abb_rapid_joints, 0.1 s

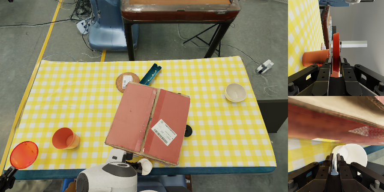R joints 48 5 11 -152 -31 133 50, 223 4 76, 16 -45 -88, -20 -89 42, 8. L joints 75 30 18 -137 -62 75 37, 205 532 154, 87 -49 0, 0 0 100, 14. Camera 228 -34 876, 40 0 -91, -1 -100 -1
T_ROB_R: MoveAbsJ [48.3,5.2,10.8,-151.9,-31.5,133.1,50.4], vmax, fine, tool0;
T_ROB_R: g_MoveTo 8.3;
T_ROB_L: MoveAbsJ [75.5,29.8,17.8,-137.2,-61.8,75.4,37.0], vmax, fine, tool0;
T_ROB_L: g_MoveTo 14.0;

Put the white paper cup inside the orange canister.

T_ROB_R: MoveAbsJ [48.7,4.7,10.7,-151.8,-30.0,132.3,49.0], vmax, fine, tool0;
T_ROB_R: g_MoveTo 8.5;
T_ROB_L: g_MoveTo 0.2;
